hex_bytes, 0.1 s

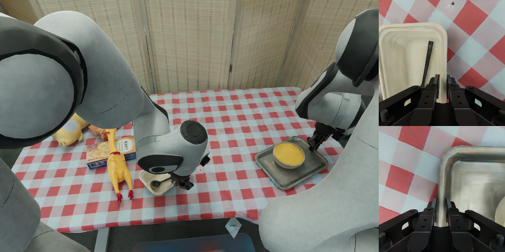R 498 729 579, 0 100 -3, -89 -1 -46, 13. L -65 706 413, -20 97 16, 65 26 -71, 11. Camera 762, -2 72 70, 100 2 0

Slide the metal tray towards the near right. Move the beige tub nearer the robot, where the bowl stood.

80080080080C804801FFF800800800800800800FFF
